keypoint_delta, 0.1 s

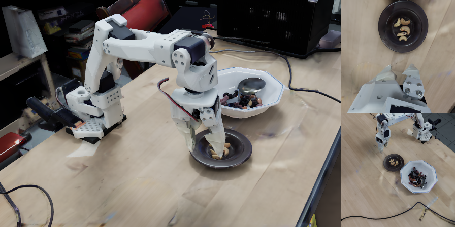R 26 354 425, 4 100 -2, 95 -4 -32, 37. Camera 430, -4 57 82, 100 7 0

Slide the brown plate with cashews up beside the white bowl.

R498498497505500499496501502
